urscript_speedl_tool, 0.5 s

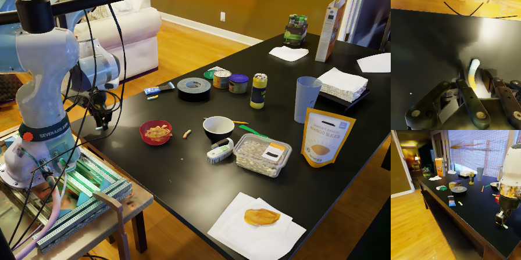R -364 702 1055, 0 100 0, -77 0 64, 34. Camera 716, 0 57 82, 100 0 0

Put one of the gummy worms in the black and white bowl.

speedl(in_tool([0.000, -0.001, 0.002, 0.00, 0.00, 0.00]), a=5)
rq_move(156)
